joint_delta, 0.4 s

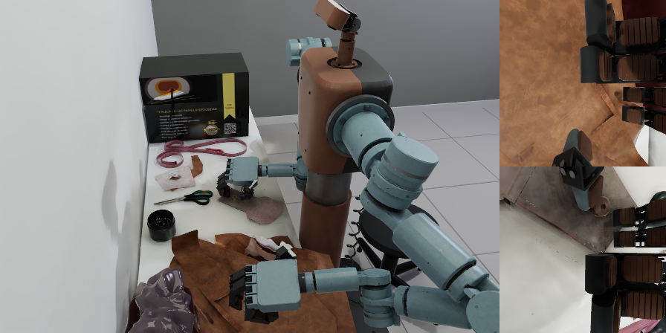R joints 89 -101 16 59 -90 -86 -88, 298 -162 17, -4 -18 -98, -83 56 -7, 32, tips -72 -75 106, -76 -116 113, -54 -129 112, -14 -81 61, 5 -92 53. L joints -18 -23 -113 138 -110 37 -131, 274 388 150, -9 -24 -97, 95 26 -15, 60, tips -74 72 109, -83 141 115, -60 154 113, -12 83 61, 8 92 53. Camera 356 1006 943, -8 -82 -56, -99 10 0

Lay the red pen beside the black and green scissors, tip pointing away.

R497490524547500465456510t500501501i498495502m498495502r500500500l500500500 L500500500500500500500501t500501499i500499500m500500500r500500500
